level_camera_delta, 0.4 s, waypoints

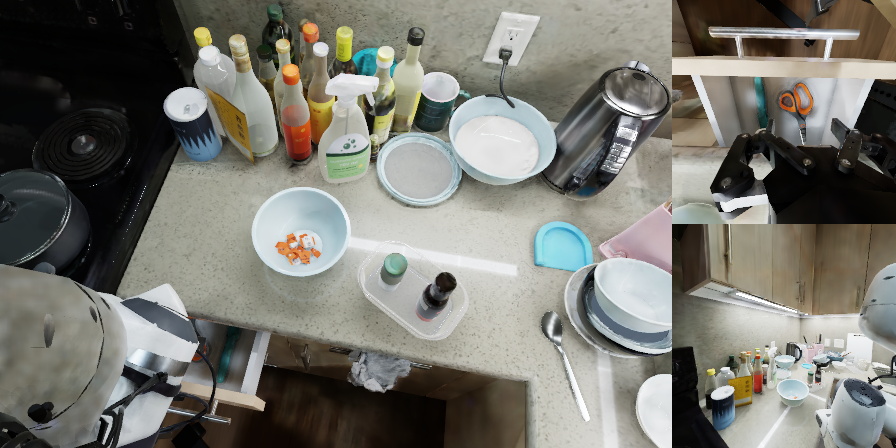R -301 839 172, 4 99 13, -99 2 16, 84. Camera 805, 1 89 45, 100 -1 0

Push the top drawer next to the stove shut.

R515458473464499516501
